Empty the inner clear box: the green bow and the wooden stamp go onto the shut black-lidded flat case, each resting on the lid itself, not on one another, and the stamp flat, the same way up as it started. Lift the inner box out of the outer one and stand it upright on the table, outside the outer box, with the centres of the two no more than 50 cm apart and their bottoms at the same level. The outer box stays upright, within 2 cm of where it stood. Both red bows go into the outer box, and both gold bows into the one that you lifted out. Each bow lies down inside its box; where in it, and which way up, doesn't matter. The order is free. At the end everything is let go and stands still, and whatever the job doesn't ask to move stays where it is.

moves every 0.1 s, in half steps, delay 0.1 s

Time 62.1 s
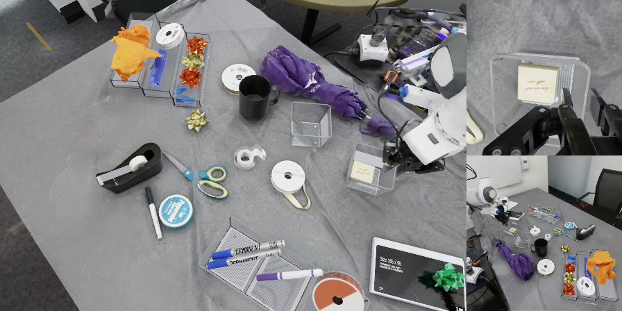C563 R593681333488599505595513470024e624524392

R503500490
R503500490
R503500490
R503500492
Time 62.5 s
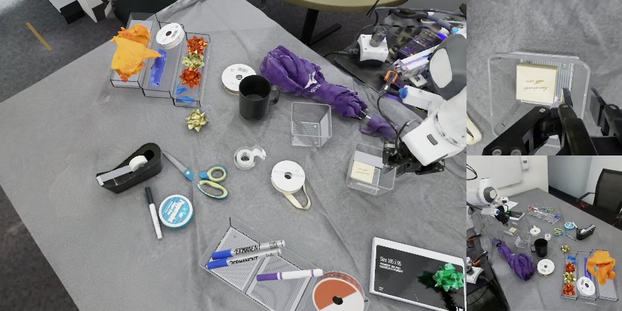C563 R593681332488599504595512470024e624524392

R502500496
hold
R502500500500500500476
R502500502500500500476
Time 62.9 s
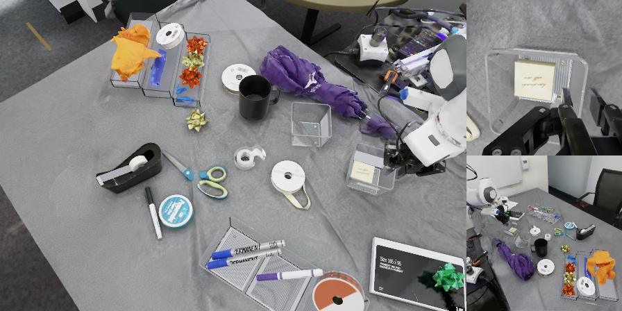C563 R593681331488599503595512471022e624524392

R502500502500500500478
R502500502500500500489
hold
hold
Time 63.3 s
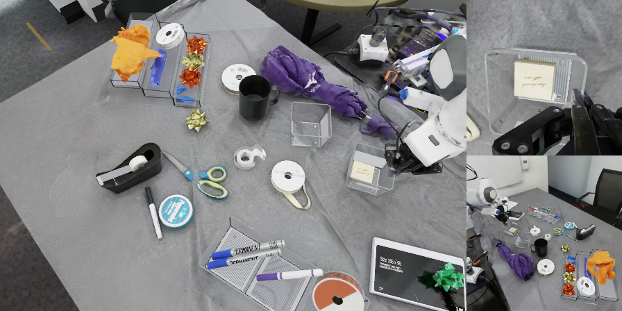C563 R594681331488599503595512470003e625523392

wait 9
R505484507
R511468513
R511442513
R504418515
R494400515501498506498
R488390521505496509498
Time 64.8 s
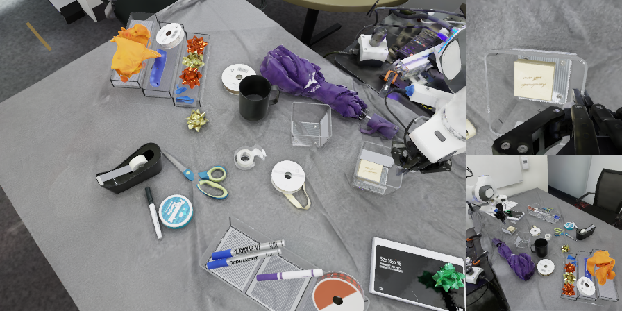C563 R597674330492600500594507468003e633520393

R485392526508496517498
R483396526514498522498
R481404522518502534498
R484412516521506545498
